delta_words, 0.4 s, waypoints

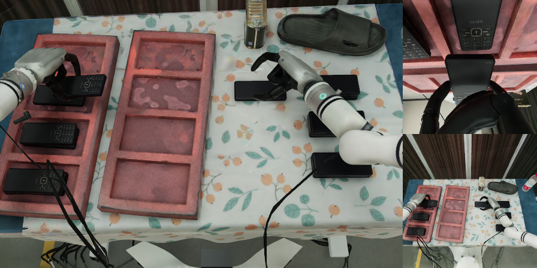R 88 787 499, -97 25 1, 1 -1 100, 65, tips -37 85 125, -51 139 138, -41 82 79, -53 83 61, -69 81 50. L -327 794 510, 64 76 -8, 14 -2 99, 53, tips 35 86 122, 58 130 138, 53 77 89, 60 78 64, 75 77 52. Camera 890, -4 90 43, 100 4 0

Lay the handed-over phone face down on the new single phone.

R up 30 near 30 tipleft 19 open 10t500500500i500500500 L right 110 up 30 near 40 tipnear 2 ccw 2 tipright 24 close 14
